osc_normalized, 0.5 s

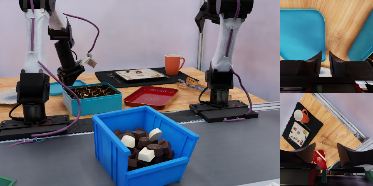R 266 -401 258, 56 -37 -74, -71 -67 -21, 84. L 349 205 25, 6 -24 -97, -96 -28 1, 26. Camera -860 203 354, 93 -24 -29, -25 -97 0

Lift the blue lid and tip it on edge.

[0.000, 0.000, 0.000, 0.000, 0.000, 0.000, -1.00, 0.000, 0.000, 0.000, 0.000, 0.000, 0.000, 0.41]
